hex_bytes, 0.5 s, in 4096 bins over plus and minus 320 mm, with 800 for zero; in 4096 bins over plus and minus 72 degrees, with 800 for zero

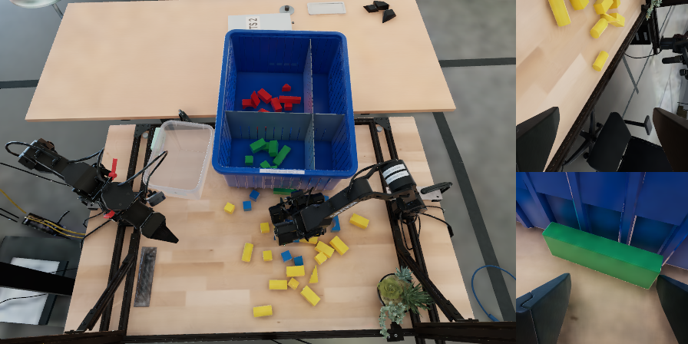R 102 1009 390, -23 60 77, 96 0 29, 58. L -240 803 201, 71 57 -42, 46 -82 -35, 67. Camera 1026, -1 90 44, 100 1 0

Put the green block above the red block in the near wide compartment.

80B7528078008008004B3800800800800800800272
